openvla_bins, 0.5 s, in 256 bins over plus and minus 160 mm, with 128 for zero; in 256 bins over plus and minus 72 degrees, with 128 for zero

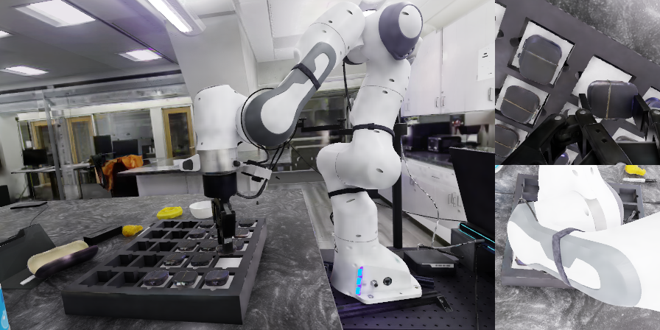R -51 179 616, 7 99 12, 30 9 -95, 44. Camera 349, -8 -99 -13

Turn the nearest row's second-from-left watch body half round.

128 128 128 136 221 140 94
